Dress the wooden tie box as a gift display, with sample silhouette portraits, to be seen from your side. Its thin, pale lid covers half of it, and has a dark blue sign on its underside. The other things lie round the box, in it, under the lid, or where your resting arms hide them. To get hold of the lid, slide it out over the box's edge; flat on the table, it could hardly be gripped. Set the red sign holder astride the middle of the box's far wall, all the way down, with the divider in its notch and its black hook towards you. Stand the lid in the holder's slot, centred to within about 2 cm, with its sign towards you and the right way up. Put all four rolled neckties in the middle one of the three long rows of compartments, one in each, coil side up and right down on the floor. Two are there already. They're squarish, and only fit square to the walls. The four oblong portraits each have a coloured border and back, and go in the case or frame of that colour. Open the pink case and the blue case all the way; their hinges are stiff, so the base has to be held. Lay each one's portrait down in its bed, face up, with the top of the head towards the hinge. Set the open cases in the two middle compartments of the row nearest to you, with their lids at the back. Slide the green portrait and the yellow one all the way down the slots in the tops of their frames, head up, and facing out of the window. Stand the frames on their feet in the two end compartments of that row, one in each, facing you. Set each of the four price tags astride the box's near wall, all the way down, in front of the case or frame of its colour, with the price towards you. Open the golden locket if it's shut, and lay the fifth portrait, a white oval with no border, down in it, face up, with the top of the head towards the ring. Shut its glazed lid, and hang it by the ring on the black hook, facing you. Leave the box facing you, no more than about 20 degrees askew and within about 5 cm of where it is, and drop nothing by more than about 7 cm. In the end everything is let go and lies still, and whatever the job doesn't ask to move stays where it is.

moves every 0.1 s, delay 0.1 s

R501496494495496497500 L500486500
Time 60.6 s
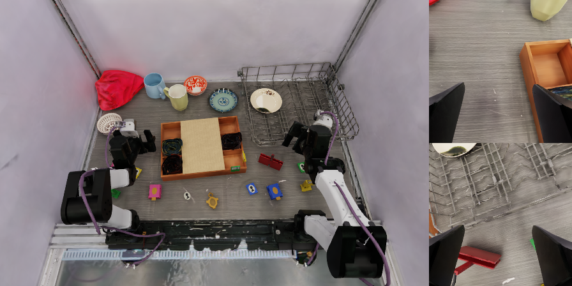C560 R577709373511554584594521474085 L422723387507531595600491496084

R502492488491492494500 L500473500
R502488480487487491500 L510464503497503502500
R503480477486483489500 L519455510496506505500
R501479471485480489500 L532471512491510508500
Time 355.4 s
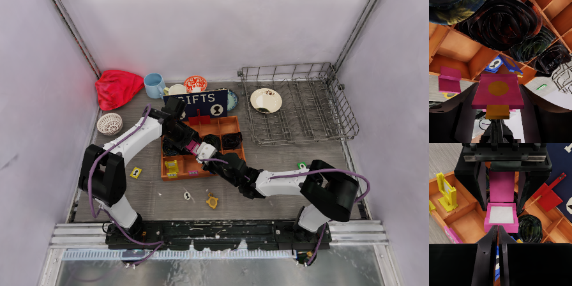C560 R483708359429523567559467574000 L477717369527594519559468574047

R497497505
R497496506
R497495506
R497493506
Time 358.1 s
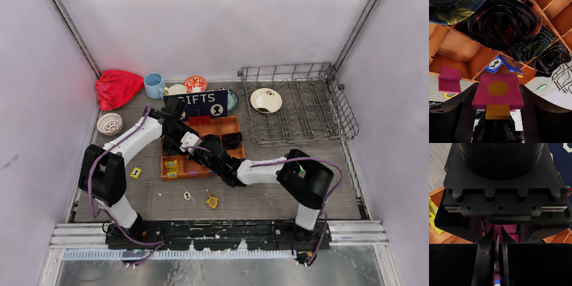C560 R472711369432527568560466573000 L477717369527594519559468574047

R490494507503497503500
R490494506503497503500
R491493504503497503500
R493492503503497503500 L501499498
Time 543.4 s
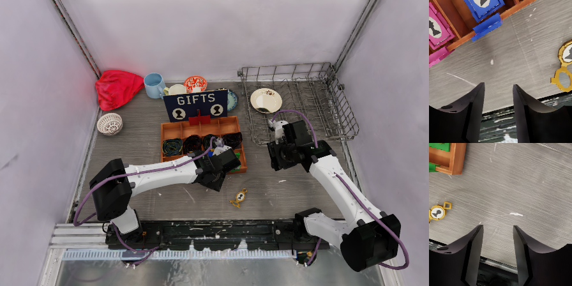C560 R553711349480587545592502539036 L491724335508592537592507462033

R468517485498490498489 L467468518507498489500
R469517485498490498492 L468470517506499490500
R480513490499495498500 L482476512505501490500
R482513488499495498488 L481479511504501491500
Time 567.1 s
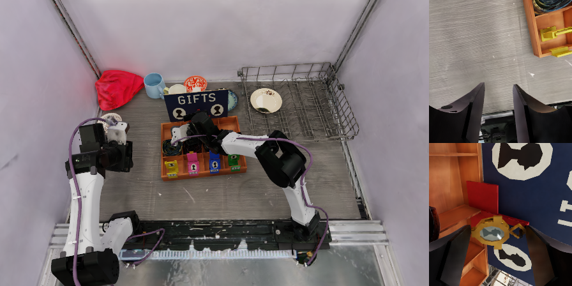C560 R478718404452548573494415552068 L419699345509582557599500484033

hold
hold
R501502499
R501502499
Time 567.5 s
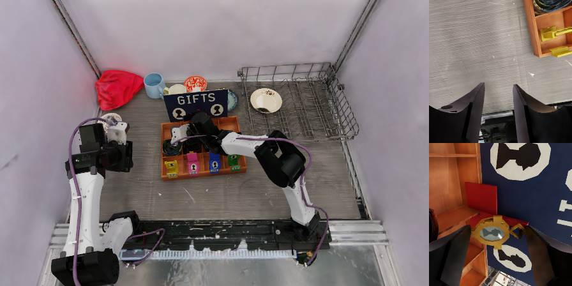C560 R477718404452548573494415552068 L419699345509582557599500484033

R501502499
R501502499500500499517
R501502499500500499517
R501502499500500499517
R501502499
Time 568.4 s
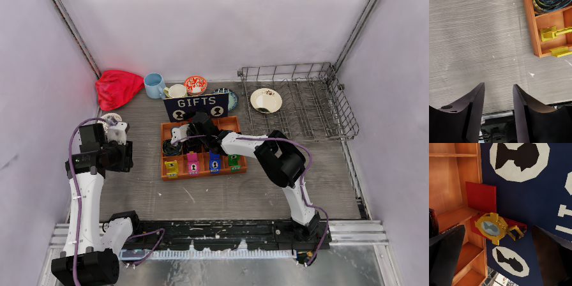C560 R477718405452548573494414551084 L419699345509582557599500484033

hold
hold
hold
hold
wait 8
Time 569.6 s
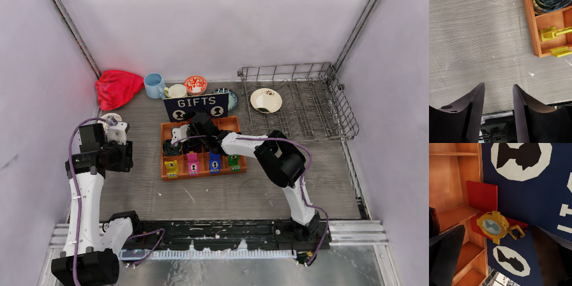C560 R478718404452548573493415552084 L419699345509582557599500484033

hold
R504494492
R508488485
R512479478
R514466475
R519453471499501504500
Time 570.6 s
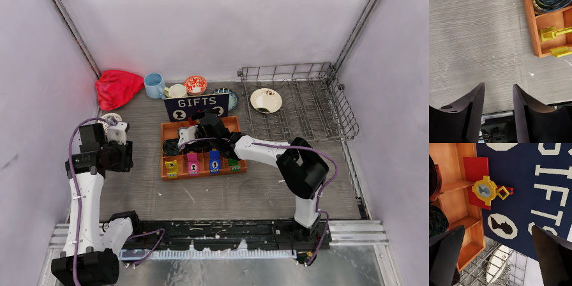C560 R487707395453548574496415552084 L419699345509582557599500484033

R541495481486514508500
R545498481485516509500
R539497482487514508500
R540491480488516510500
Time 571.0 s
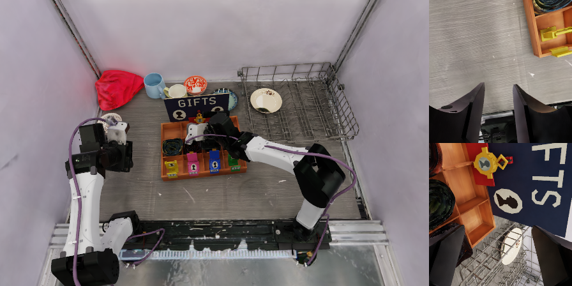C560 R499704390459552575511421560084 L419699345509582557599500484033

R540491479489517511500
R536495479490514509500
R541496479489516510500
R543496480488517511500
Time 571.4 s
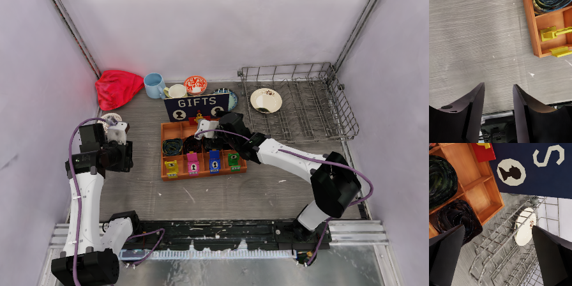C560 R509702385464555576526428564084 L419699345509582557599500484033

R538498481489515509500
R541499481489515509500
R541500479489515509500
R539503480489514508500
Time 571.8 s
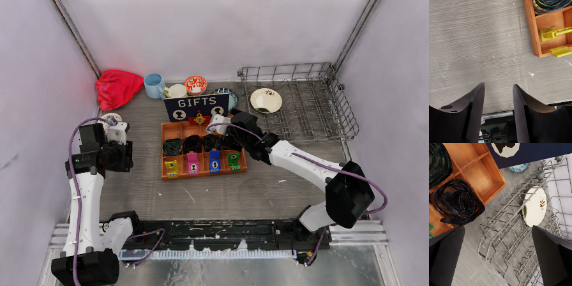C560 R520700382471557576541436564084 L419699345509582557599500484033

R541502480488515509500
R541502479488515510500
R537504479488513509500
R539505477487513509500
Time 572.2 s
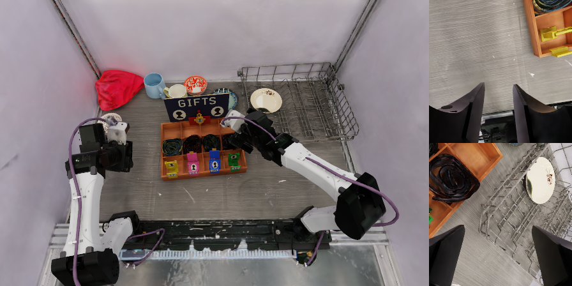C560 R533700379479561576556444561084 L419699345509582557599500484033

R538504475487513509500
R535505476487512509500
R537505474487513509500
R537506472486513510500
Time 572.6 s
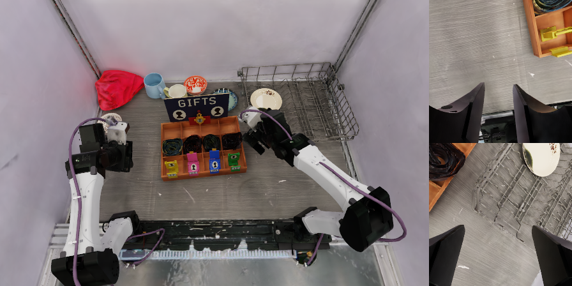C560 R544700376484565574567452556084 L419699345509582557599500484033

R532506473487511509500
R533505470486512510500
R532505468486512511500
R527505470487510511500
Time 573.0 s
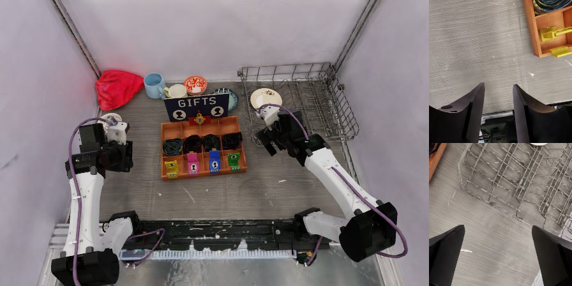C560 R558700371491571570580463548084 L419699345509582557599500484033

R527502467487512512500
R524500464487512514500
R517500467489509512500
R515497467490510513500
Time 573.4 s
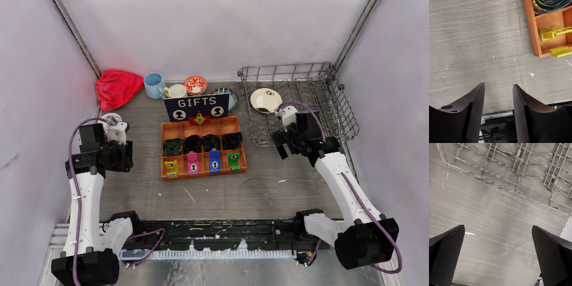C560 R567701365494576565588473540084 L419699345509582557599500484033

R509495469492508512500
R507494470492508513500
R505493474494507511500
R501492477495506510500
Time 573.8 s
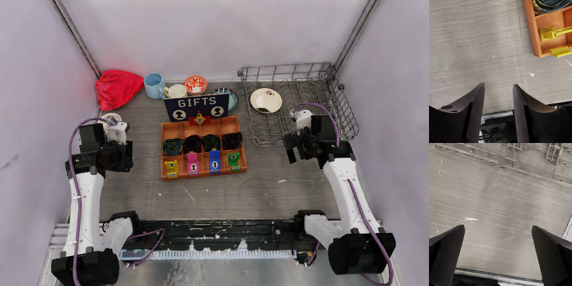C560 R575702357495580560594484529084 L419699345509582557599500484033

R498491480496504510500
R497490482497504509500
R497489484498504509500
R496488485498503508500
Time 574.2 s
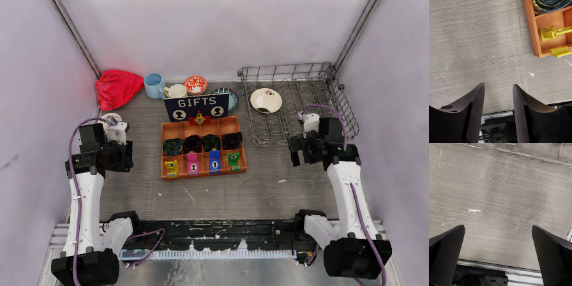C560 R577702353495582557597490523084 L419699345509582557599500484033

R497488486499504508500
R497488486499504508500
R495489488499502507500
R494489490499501506500
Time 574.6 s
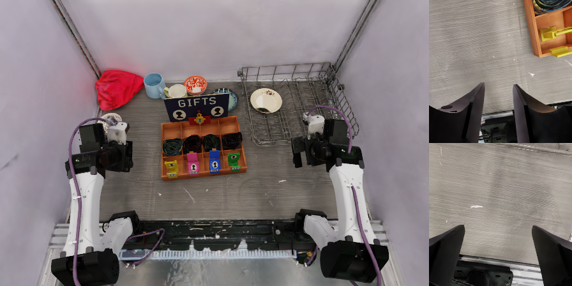C560 R579701350494582556598494518084 L419699345509582557599500484033

R492490493499499505500
R493490494500499504500
R493490495500499504500
R493490495500500504500
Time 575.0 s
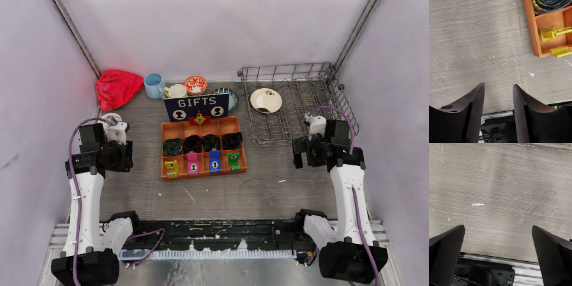C560 R578701349493583556598496518084 L419699345509582557599500484033

R494491496501500503500
R496494497
R497498497
hold
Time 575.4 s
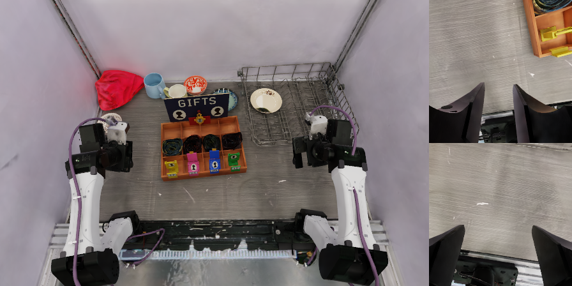C560 R577699348491582556598498518084 L419699345509582557599500484033

hold
hold
R501500502
R501500502
R501500502
R501500502
R501500502
R501500502
R501500502
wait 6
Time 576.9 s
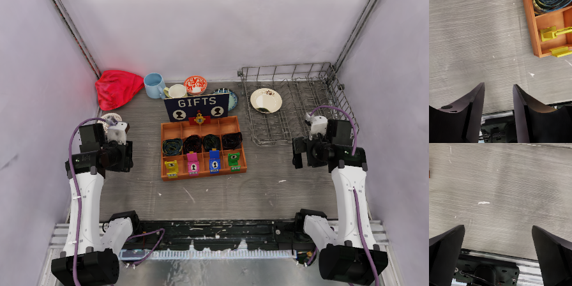C560 R577699347491582556598499517084 L419699345509582557599500484033

hold
hold
hold
hold
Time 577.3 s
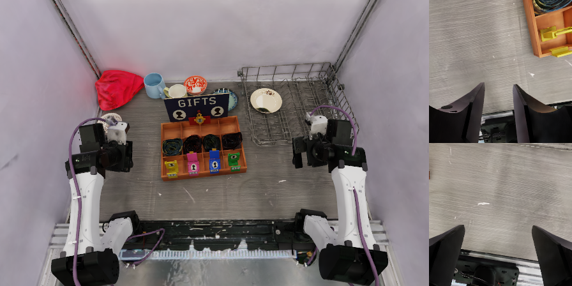C560 R577699348491582556598499517084 L419699345509582557599500484033

done
